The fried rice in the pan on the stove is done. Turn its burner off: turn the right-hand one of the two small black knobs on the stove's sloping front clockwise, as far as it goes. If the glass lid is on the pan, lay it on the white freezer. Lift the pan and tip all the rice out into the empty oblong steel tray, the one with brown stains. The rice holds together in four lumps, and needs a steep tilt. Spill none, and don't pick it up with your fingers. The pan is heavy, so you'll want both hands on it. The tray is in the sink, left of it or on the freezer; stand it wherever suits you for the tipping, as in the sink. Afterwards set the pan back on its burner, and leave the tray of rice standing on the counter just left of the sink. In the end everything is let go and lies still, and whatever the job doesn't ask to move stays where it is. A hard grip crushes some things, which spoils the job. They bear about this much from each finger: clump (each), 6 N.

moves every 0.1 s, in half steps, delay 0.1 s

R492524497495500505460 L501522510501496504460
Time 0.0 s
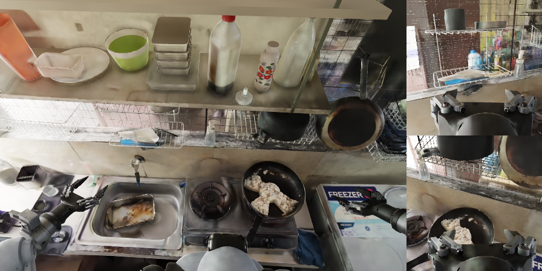C548 R633681337475559577594497533090e589634216 L409677347539524589591501459090e408697203

R483548494489500510460 L503544518501492508460
R475566493486500512460e521510493 L509564521501492508460e518500483
R473572494486500512470e527514492 L509568521499494508479e518498485
R469568494488500512483 L509574519497494510490
R473570494486500512492 L508572517497494510500
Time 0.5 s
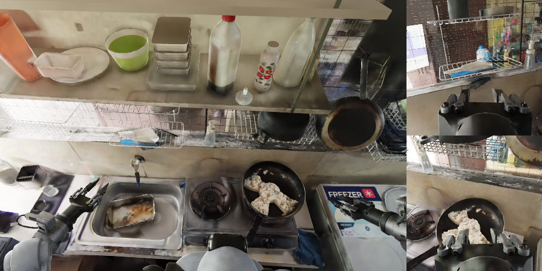C548 R629693336470563571594508532038e592635216 L409689352531526592594509466041e410698200

R475574493484502512500 L510574513497494508500
R477576493484502512500 L508574511497496508500
R483550494489502510500e521506503 L509550507499498506500
R483552492489502510500e521504505 L507550505499498506500e502522498
R481560493487502510500 L503562506497496508500e504526497
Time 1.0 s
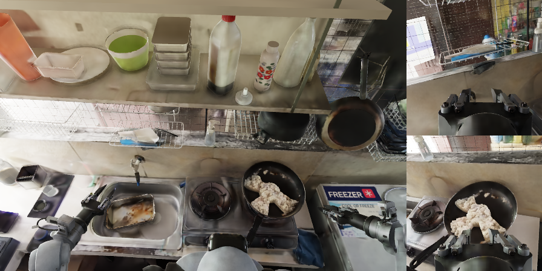C548 R624709334465568564594520529033e596635218 L409705355524529593594516470040e412700199

R474574489483504510500 L505572507497496508500
R483550492487502508500 L507548505499498506500
R482550490489502508500 L507550505497498506500
R480562489487504508500 L501560506497496510500
R474574486483504510500 L503574508497494510500e502516500
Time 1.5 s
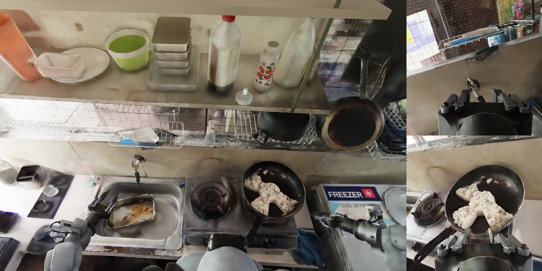C548 R619723332462572558593529524033e600634222 L409719357518533593593524474040e413703198

R481550491487502508500 L505552505497496506500e500518500
R482550490489504508500 L507548509499498508500
R480562487487506508500 L502560512500496512500
R473574482483504510500e520490542 L508574513498496512500
R480550487489502506500e511490535 L509550509497498508500
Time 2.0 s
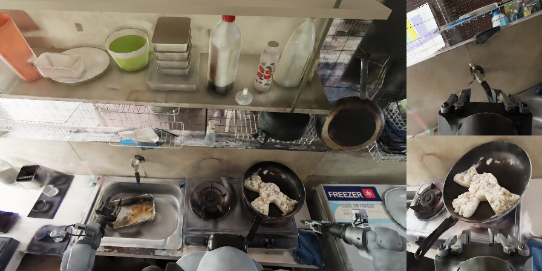C548 R614738330459576551591538517033e604633227 L407734359509535593592534479040e412705199

R482550488489504506500 L510550513497498508500
R480560487487506506500 L505560520498496514500
R473572482485506508500 L513574520496496515500
R480548487491504505500 L514550512497498508500e478510519
R480548487491504505500 L516550512497498510500e475510524
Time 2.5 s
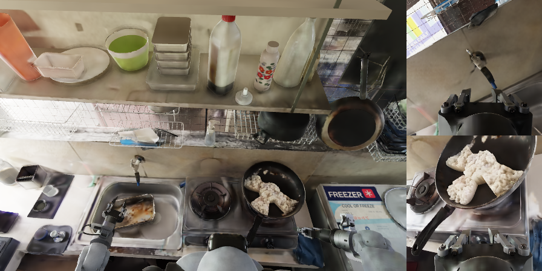C548 R610752326457579544590544509033e609633235 L408748363501537593588544482040e406705204

R480560485486506504500 L511558519496494517500
R471570480485506506500 L521574521492496517500
R480546487490504503500 L520550513495500511500
R480546487490506503500 L520552511493498511500
R478558485488508504500 L512562514492494517500
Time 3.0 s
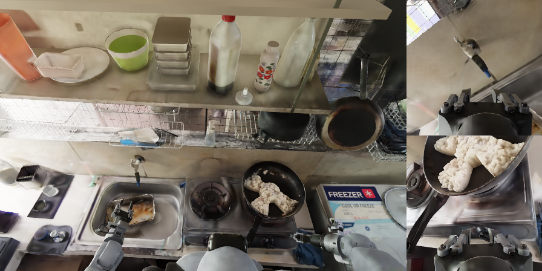C548 R605765323457581539589546500033e616635241 L410761367491540591582555484040e397706214

R469568480487508506500 L524574515488498518500
R480542487490506503500 L517550508491500509500
R484536486492506501500 L511550505491498511500
R484542486492508501500 L507562505488494518500
R475550483490508503500 L517578504484496518500
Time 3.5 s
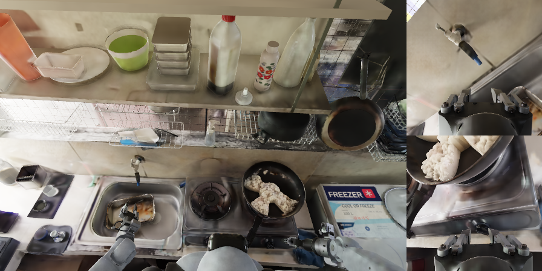C548 R601777320458584535587548491033e623638247 L412775370481545588574565483040e387707229

R484532488492504501500 L512552502491498509500e469492581
R489524491494504501500 L506552499489498510500e474486585
R491526493496506501500 L501566494484496516500
R484530490494506501500 L505580493480496519500
R489520491 L503552495488498512500
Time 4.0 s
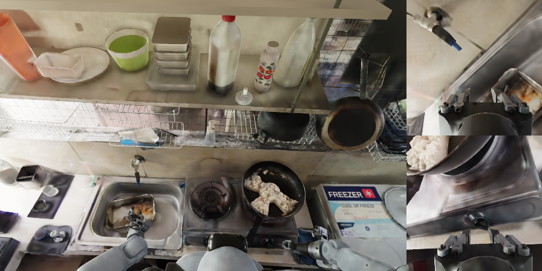C548 R598785318460585533586547483033e628641251 L413790370472551581566572478040e379706254

R494508497 L501548496487498510500
L495564491482494513500
L497570494480496515500
L495570495476498514500
L495574493469498512500e523498604
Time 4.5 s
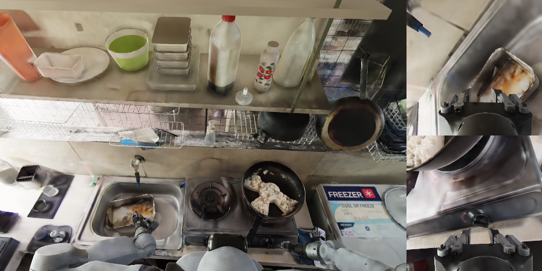C548 R597787317460586532586547482033e629642252 L413806368462560571560574469040e379703282

L494546499479500509500
L499534508479504507500
L498542502469504508500
L500530512467506511500e531470578
L500522514467508511500e548444598
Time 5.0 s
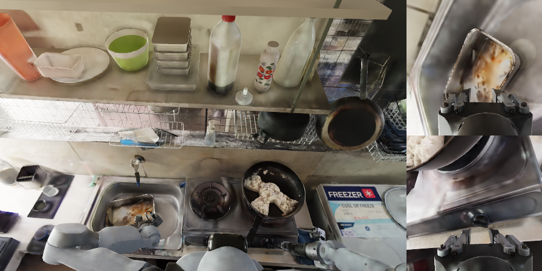C548 R597787317460586532586547482033e629642252 L412819366458573554554568450040e385701301

L498514512465510513500
L493512509465512513500
L493504505467514513500
L490498499470514514500e606420594
L489496495470514516500e615430587
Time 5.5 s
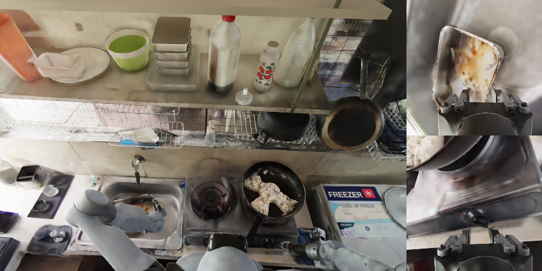C548 R597787317460586532586547482033e629642252 L413824366456583533542552426040e402685325

L489494493470516516500
L487498492470514516500
L485500492472514516500e615472557
L478510499478512513500e600490551
L474518500485508510500
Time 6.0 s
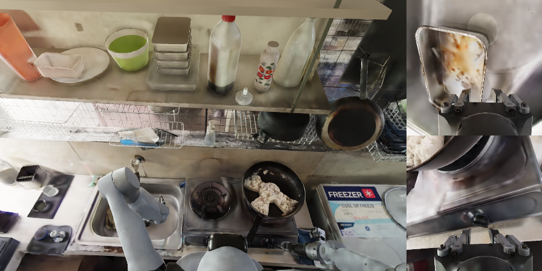C548 R597787317460586532586547482033e629642252 L412825363448584517526534410040e428674341

L476520499489504508500
L484518500495502505500e554512525
L486514504e560506524
L486510502
L486510502
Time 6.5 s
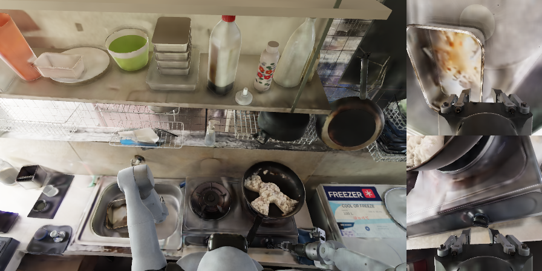C548 R597787317460586532586547482033e629642252 L408829363445583513522530407040e441676347

L490512503e542508514
L492512503e551508515
L488508502
L490504499
L496502499
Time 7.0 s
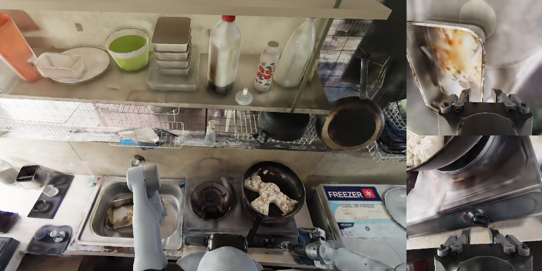C548 R597787317460586532586547482033e629643252 L406831363445582513522530407040e447678350

hold
hold
R492518503494508499517 L490514499
R487538508487518496517 L478528499500504500500
R475544510488514500513 L469536498
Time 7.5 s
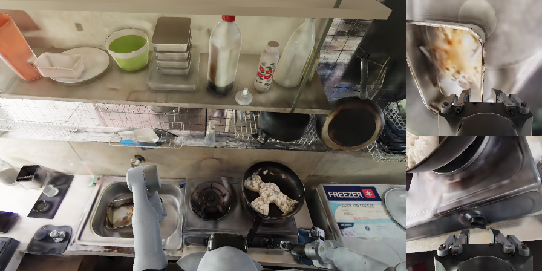C548 R597790318463587531586545476042e631644254 L404833363445583514522530407040e447680350

R475538510494506501500 L471534498e506538511
R485528508 L480526503e512530510
R489520506 L482520504
R493518505 L484520504
R495516505 L486518504
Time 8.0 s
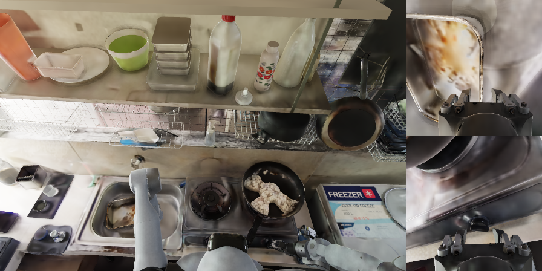C548 R593798320464589529585544470049e638652258 L399840363445582514521530407040e447687352

R497512505 L488516504
R499508504 L492510503
R498504502 L492510501
L492510501
L492512501
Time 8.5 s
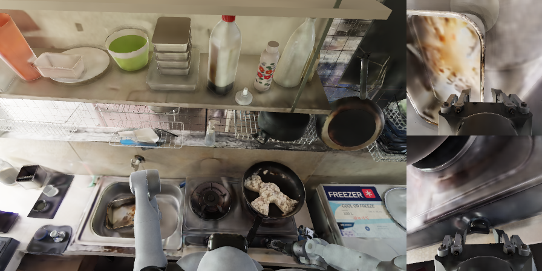C548 R592800321464589529585544470049e641655259 L397843364445582514521530407040e446691352

L492512501
L494508501
R500500500500502500460 L498502500500500502460
R500500500500502500460 L500500500500500502460
R500500498498500500460 L500500500500500500471
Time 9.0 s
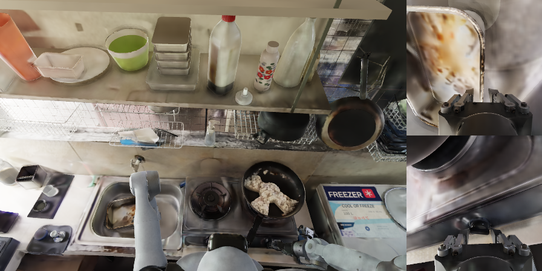C548 R592800321464589530585544470038e641655259 L395845364445582514520530407019e445693353

R500500498498500500465 L500500502500500500491
R500500498498500500465 L502500500500500500494
R500500498500500500465 L502500500500500500494
L502500500500500500494
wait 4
R500500500500510512490
R500500500499522524490
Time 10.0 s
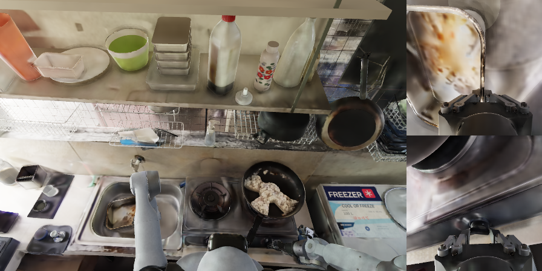C548 R592800321463588530583545469036e641656259 L395845364445582514520530407007e446693353

R500500500500526530490
R500500500500526530490
R500500500500526530490
R500500500500526530490
R500500500500526530490
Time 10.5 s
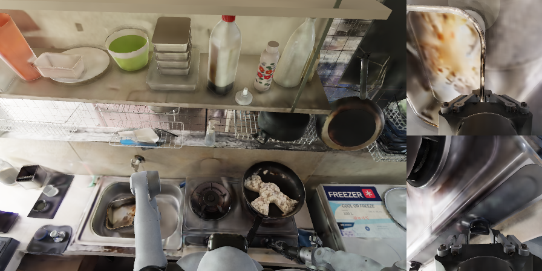C548 R592799321450577540560564453036e644660258 L396845364445582514520530407007e446693353

R500500500500526530490
R500500500500526530490
R500500500500526530490
R502500500500526530490
R502500500500526530490
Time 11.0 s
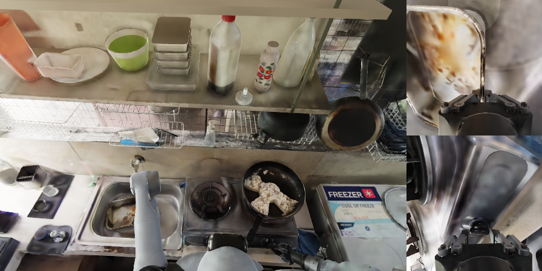C548 R591799322442561553529577443036e648668257 L396845364445582514520530407007e446693353

R500500500500526530490
R500500500502526530490
R502500500502526530490
R502500500500526530490
R502500500500526530490
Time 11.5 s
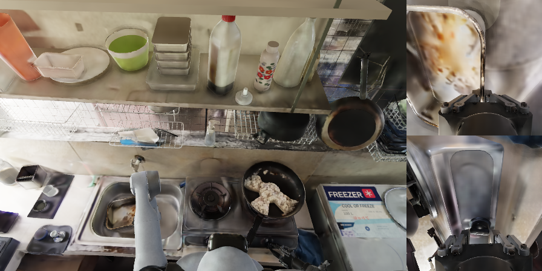C548 R591799322441545568493580441036e652678258 L396845364445582514520530407007e446693353

R502500500500526530490
R502500500500526530490
R502500500500526530490
R500500500501516518490
R500502498501504504490
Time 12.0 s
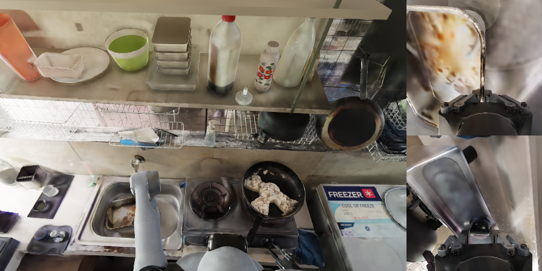C548 R591798322448530580460575446036e655690257 L396845364445582514520530407007e446692353

hold
hold
R500500498500500500514 L497478496498508498493
R500500498500500500513 L493454493496516499493
R500502498500500500512 L486432490496520499494
L482422490498522498494
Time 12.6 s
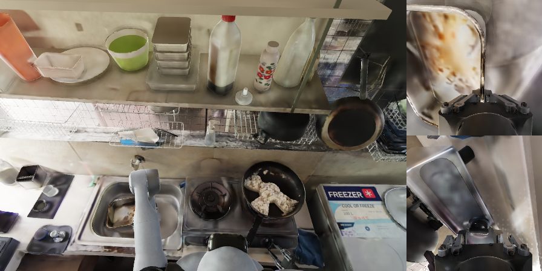C548 R591798322448529580459574447046e655690257 L396840363447583517513527405007e446687351

L482422488498522498494e482422472
R502500502501496494500 L481424482498522498494e475422467
R502500500502490488500 L481424480498520498494
R502498502502488484500 L481424478498522498494
R501498504501492490500 L484450490500514500494e486452472
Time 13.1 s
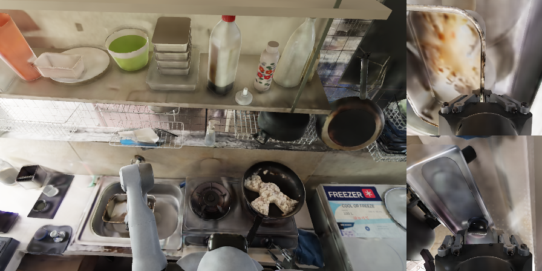C548 R591799321447532578466576445048e655689258 L394822359455586525493524403007e443669345

R499496504500490488500 L482450484500514500494e477452467
R498498500501484482500 L485440480501520496494
R503496504503484481500 L481432476501522496494
R501496504503484479500 L477436465502522498494
R500496502503482477500 L476438459506524497494
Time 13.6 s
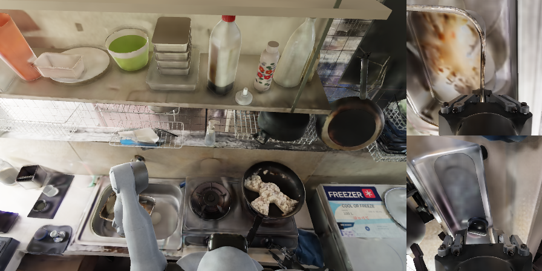C548 R592799321443540572483580443048e653682258 L392809355463587532476524406007e441656337

R499494504503484481500 L478448459506520497494e476462461
R501496504501484482500 L477460449508516497494e463476465
R500498502501484482500 L480466442512518496494
R501496504503482479500e490474485 L476468427512516498494
R499496504502490488500e494486485 L479478450506508499494
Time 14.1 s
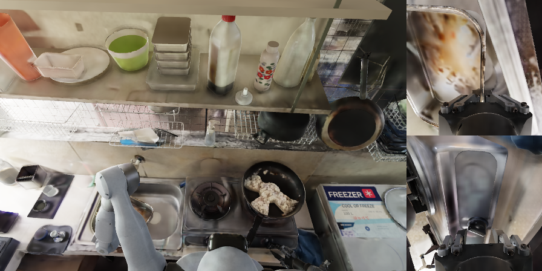C548 R592799320441549563507582443048e651675257 L390799343475586545458532415007e435650330

R501494506502490488500 L479478454508510499494
R500498500501484482500 L485468452514522498494
R501494506503482479500 L475470439510516501494
R499494504503480477500 L482456460506522503494e480498485
R500496502504476473500 L494438485507532505494e505486491
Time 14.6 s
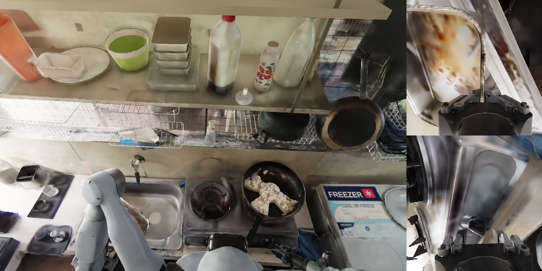C548 R592799320441558556527580446048e649670255 L388792331485582555446540426007e427652327

R501494504505476475484 L503430504501530510494
R499494506503480477485 L514432514496524513494
R499496504503482479488 L527438520495522509494
R497494505503482481500 L533444518493520509494
R499496504501482482500 L537444519493520511494
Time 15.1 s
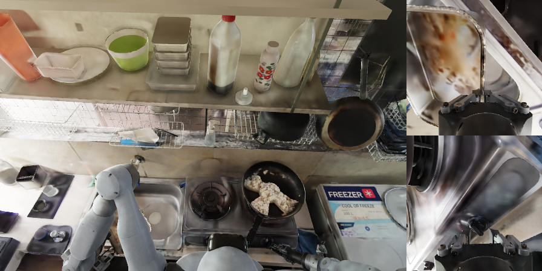C548 R593799320445569547553572455033e645663255 L393777332494582556427535441007e441646328

R499494504501482482500 L545442522493520511494e606456481
R499494504503488490500 L526462514495512507494e565462473
R498496502502488488500 L529462518497512506494
R500498500502486484500 L542460522495518507494
R496494503501482482500 L553452529495522507494e585444427
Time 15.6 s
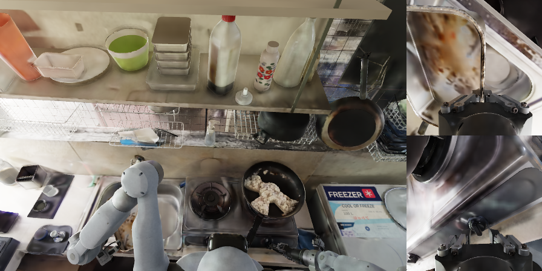C548 R593799320449576540568564464033e643660255 L402766336496586552417526451007e461638324

R497496505500488488500 L533468520497512505494e539440418
R496496503501488490500 L537468531502514502494
R500498500502484486500 L551470531498520500494
R500498500501482482500 L563460546500524500494e481430335
R498498500500490488500 L540468539504516499494e477458382
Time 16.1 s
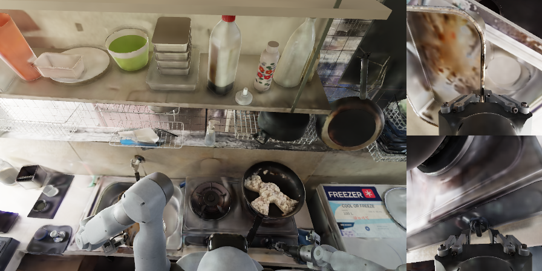C548 R593799320455582535580554474033e642657255 L414760340501589546409520463007e469624302

R496496501501490492500 L542476541506518497494
R498498498500488488500 L550484539503522495494
R498498500500486486500 L561482546503526495494e471490450
R496498499499492492500 L535486531502516498494e453488438
L540484539505516495494
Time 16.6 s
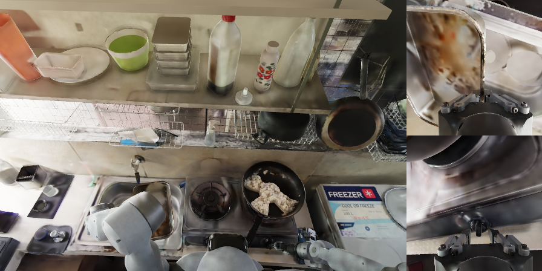C548 R593798320461587531587546482033e641655255 L426756348511588546405523480007e465619285

L549486544505520493494
L561488548505524491494e439500468
L537492533503514495494e429500455
R500500500500500500468 L542486539507514493494
R500500500500500500467 L551488543507520493494
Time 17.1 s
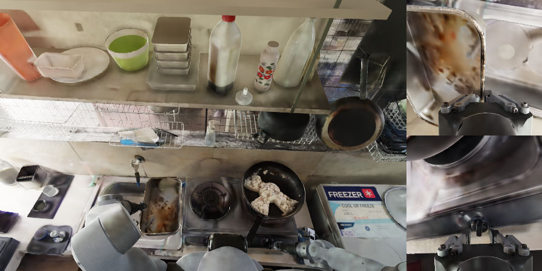C548 R593798320462587531588545483028e640655255 L438755356523586545404528494007e453618277

R496498501500500502477 L562490550505524493494e434512493
R494498501500498502481 L539492535503514495494e433512481
R494498503502498502481 L544486538507514493494
R494498503502500502481 L552490541505518495494
R494498501 L563492546505522495494
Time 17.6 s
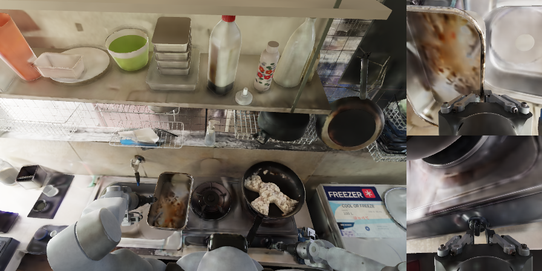C548 R594798320462587530588545483019e640655255 L450754365534584543406532510007e442621277

R496500501500500500484 L541494533505514495494e461514512
R502500502500500500490 L541494533503514495494e459516512
R502500502500500500490 L554494539504516497494
R500500500500500500490 L567492547504520497494
L543496530504514497494
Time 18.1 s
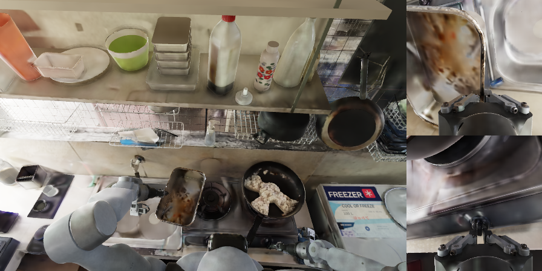C548 R593798320461587531588545483011e640655255 L463754373542582539410535525007e436623284

L542496528502514500494e492510527
L553500533500516502494
L570500541500520502494
L545500530502512502494
L544502528501512504494e503510534
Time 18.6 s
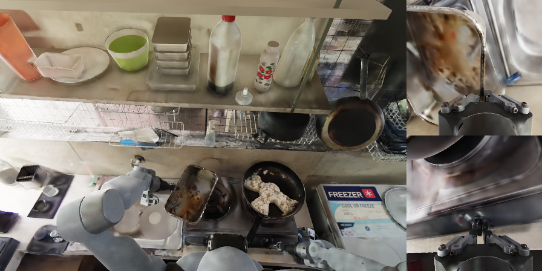C548 R593798320461587531588545483011e640655255 L477754379546582533414534538007e438625294

L553508531499516506494e506514546
L570508539497520506494
L544504528499512504494
L546506528499512506494e507516537
L550514527495514509494e508520545
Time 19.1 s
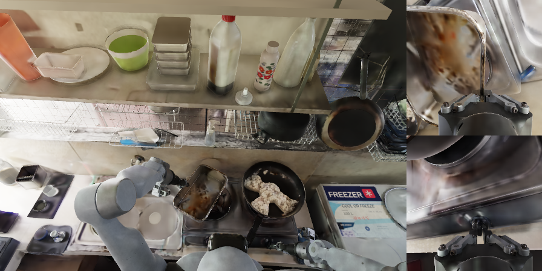C548 R593798320461587531588545483011e640655255 L488758385545586525417529547007e442628304

L561512530495516507494
L534504524499508504494
L525508517499506504494e495516525
L522514515499504504494e489520526
L528512514498506502494
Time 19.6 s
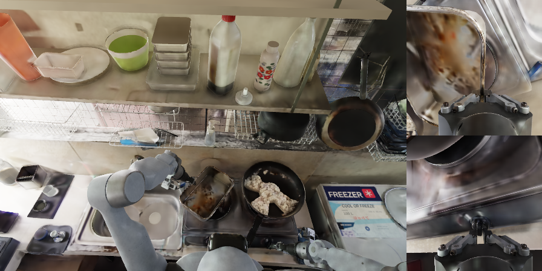C548 R593798320461587531588545483011e640655255 L497762388541590517420526554007e444632313

L522508513498504502494
L516504512498502502494
L509506509e484514512
L503506508e473514510
L503508506
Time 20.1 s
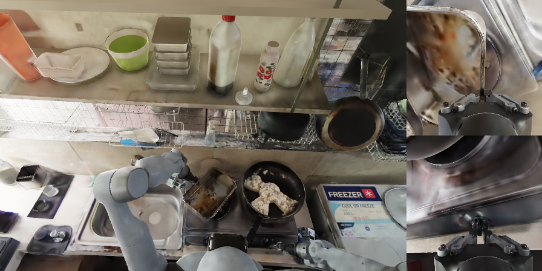C548 R593798320461587531588545483011e640655255 L501765390539591515420525555007e445635317

L503508506
L501510506
L499508504
L498506502
L496506501e488506504
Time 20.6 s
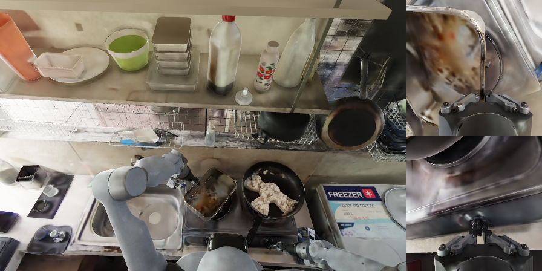C548 R593798320461587531588545483011e640655255 L502767390540590515421526556007e443637319

L496504501e488506504
L496504499
L496504499
L496504499
L496502501
L498502500
R500500500500510512490
R500500500501522524490
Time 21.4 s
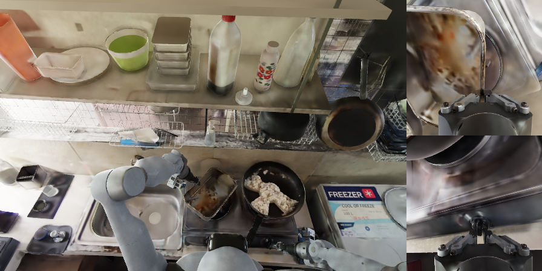C548 R593798320460586531587547482011e641656255 L502767391540590515421526555007e442637319

R502500500500526530490
R502502500500526530490
R502502500500526530490
R502502500502528530490
R502502500502528530490
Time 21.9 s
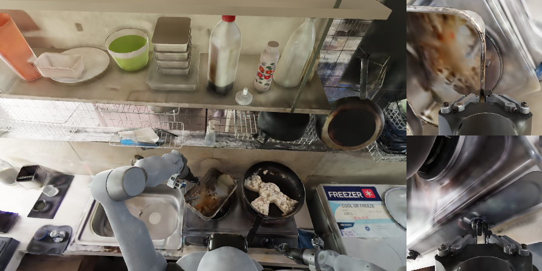C548 R593798320447574542566567465011e644660254 L502767391540590515421526555007e442637319

R502502500500526530490
R502502500500526530490
R502502500500526530490
R502502500500526530490
R502502500500526530490
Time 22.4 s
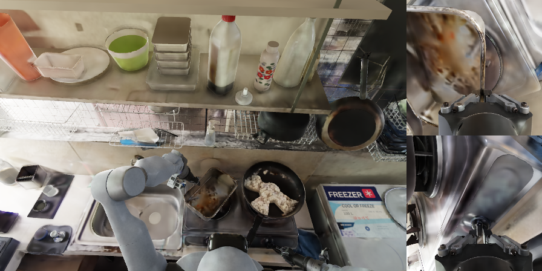C548 R592798320441558556536581454011e648668255 L502767391540590515421526555007e442637319

R502502500500526530490
R502502498500526530490
R502502498500526530490
R502502498500526530490
R502502500502526530490
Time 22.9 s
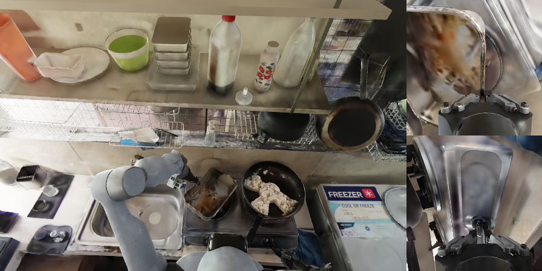C548 R592798320442541570501587450011e652679256 L502767391540590515421526555007e442637319

R502502500502526530490
R502502498500526530490
R500500500500500500490
R500500500500500500490
R502498500
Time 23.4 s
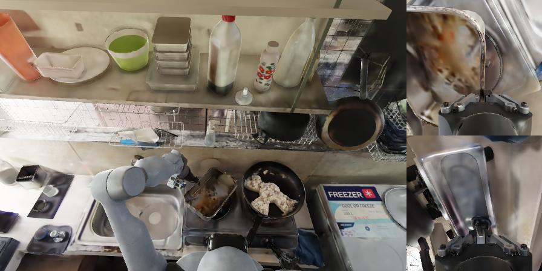C548 R592798321446531578480586452012e655688256 L502767391540590515421526555007e442637319

R502498500501506506490
hold
hold
R500498500500500500521 L498502498500500502526
R500498500500500500521 L498502498500500502526
R502498500500500500519 L500500500500500500521
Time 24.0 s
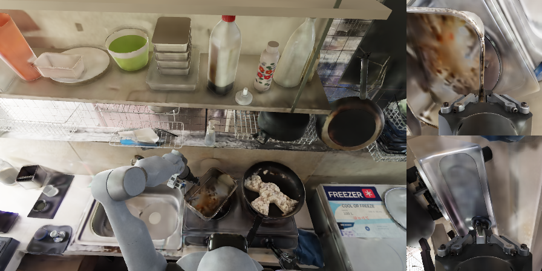C548 R592797321447530579477585453020e655689256 L501767390539591515421525555018e442637319

R502502500500500500506 L500498502502500500506
hold
hold
L500496502
R499484482 L492476499
R499470466 L481454495
